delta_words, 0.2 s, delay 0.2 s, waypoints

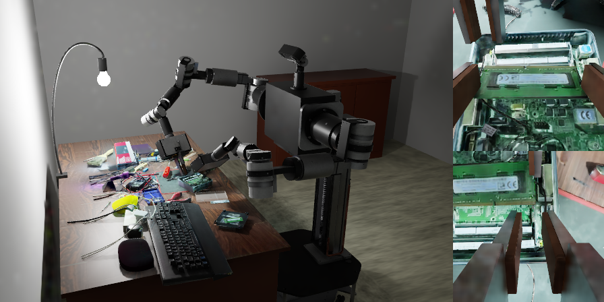R -189 757 1804, 38 82 -43, -75 0 -66, 12. L -133 756 1790, -52 66 54, 75 5 66, 63. Camera 824, 0 34 94, 100 0 0

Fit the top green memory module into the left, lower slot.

R left 7 near 6 tipaway 0 close 1 L right 0 close 3
